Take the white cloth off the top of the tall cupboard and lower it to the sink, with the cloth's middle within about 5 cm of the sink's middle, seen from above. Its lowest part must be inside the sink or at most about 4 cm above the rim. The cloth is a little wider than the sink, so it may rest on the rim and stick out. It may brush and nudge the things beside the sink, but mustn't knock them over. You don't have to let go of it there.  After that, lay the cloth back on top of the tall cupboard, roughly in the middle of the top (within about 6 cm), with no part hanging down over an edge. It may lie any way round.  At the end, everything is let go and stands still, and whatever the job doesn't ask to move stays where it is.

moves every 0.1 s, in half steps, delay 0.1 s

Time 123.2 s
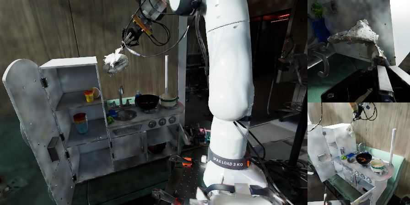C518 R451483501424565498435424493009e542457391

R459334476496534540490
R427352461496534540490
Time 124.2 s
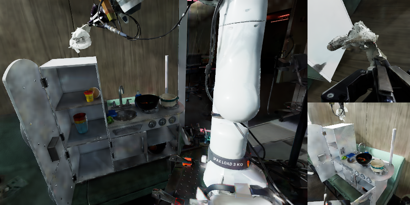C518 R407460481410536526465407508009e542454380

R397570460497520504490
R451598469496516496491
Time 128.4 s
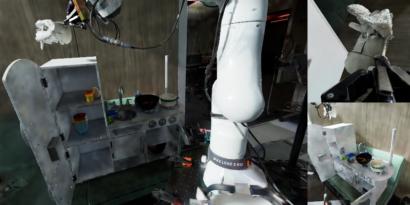C518 R389461459410532529469405510009e539454376

R435486499503506510491
R458480505503506510491
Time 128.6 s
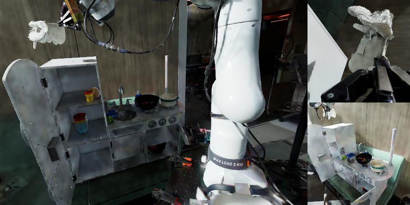C518 R385462458410531529470405509009e535455376

R474480511502504508491
R481480512502504508491
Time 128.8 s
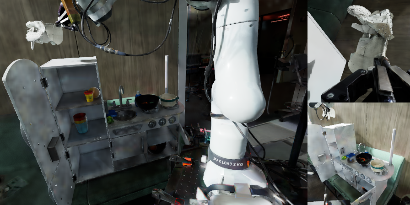C518 R383462458410531530471405509009e534456376

R483482511502504508491
R483486511501504506491
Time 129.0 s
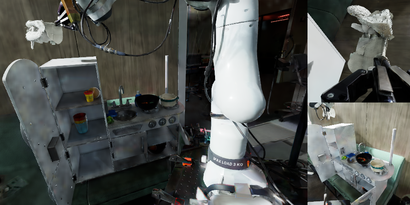C518 R383461458409530530472405509009e534456376

R484490508503504505491
R485496505
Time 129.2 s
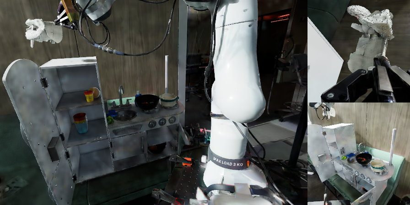C518 R382460459409529531473404509009e533456376

R490498503
R496498502
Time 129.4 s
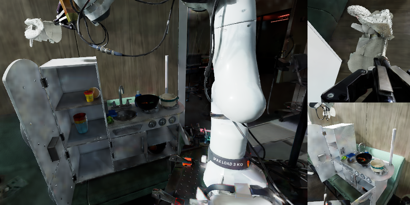C518 R381460459409528532474404510009e531457377

hold
R504498500
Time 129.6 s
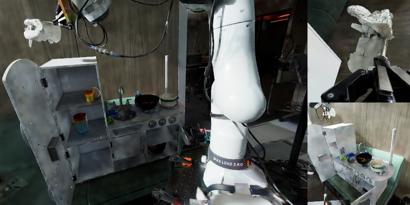C518 R381460459409527532474404509009e531457377

R506498499
R505500497
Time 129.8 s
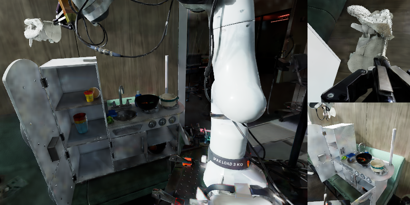C518 R381459460409527532474404509009e531457377

R504502496
R504502496
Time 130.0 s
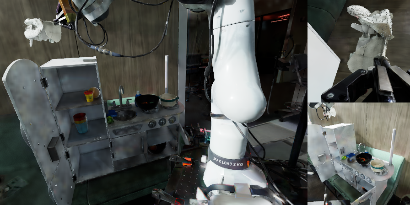C518 R381459460409527532474404509009e531457377

R504502496
R504502496
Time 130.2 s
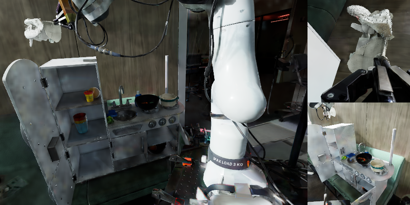C518 R381459460409527532474404508009e531457377

R504502496
R515516512
R526530529
R545554558499502498491
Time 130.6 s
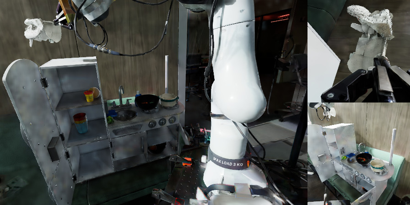C518 R381460460409526532475404509009e531457377

R562574583499504498491
R577594587497504495491
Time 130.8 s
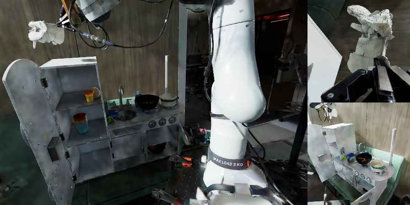C518 R385464466409526533476403509009e531457378

R582604579498502492491
R582608544496500487491
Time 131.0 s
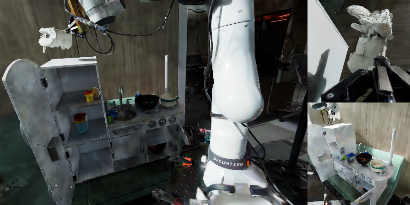C518 R391472475411527536475404510009e532457379

R583606510493498481491
R576598482491496478491
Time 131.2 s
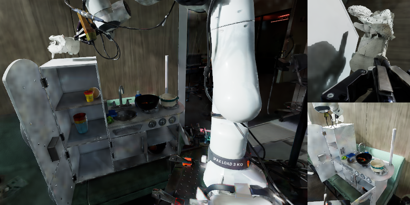C518 R396480479412531537471405511009e533456379

R572594466489494474491
R564586468488494472491
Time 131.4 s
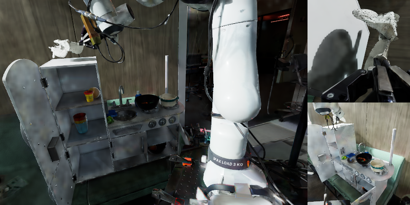C518 R400486478414536536466407512009e536455379

R557580471484496472491
R549568478486496476491
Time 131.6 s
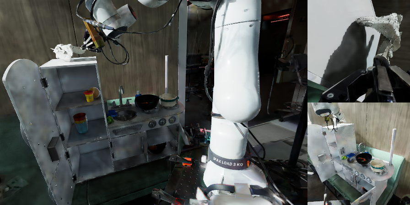C518 R403491476416542535460409514009e538455378

R544560480487498478491
R535542485487498484491
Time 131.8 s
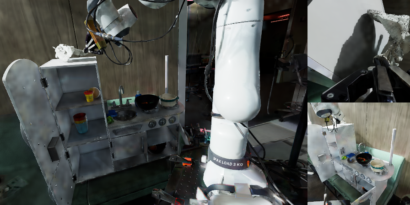C518 R406495475418546533456411515009e540454378

R525528487490498489491
R520518490492498493491
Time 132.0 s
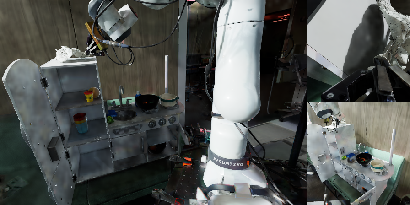C518 R407497475419549533454413516009e541454378

R518514491495498494491
R516512492495498494491
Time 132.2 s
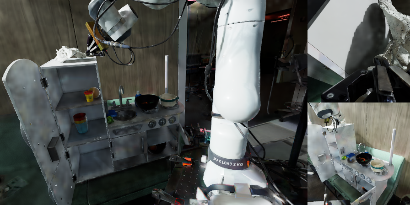C518 R407497475419549532454413517009e541454378

R516512492495498494491
R513510494496500496491
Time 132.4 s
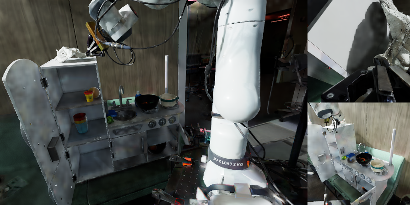C518 R408498474420550531453414517009e542454377

R509506496
R504502496
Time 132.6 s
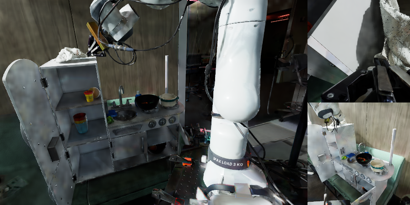C518 R409499474420552531452414518009e542454377

hold
hold
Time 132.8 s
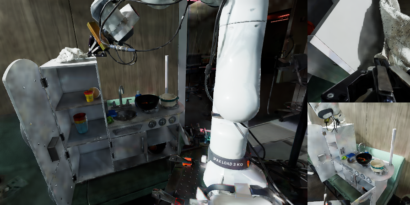C518 R409499474420552531452415519009e543453377

hold
hold
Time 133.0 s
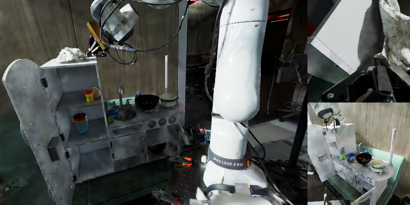C518 R409499474420552531452415519009e543453377

hold
hold
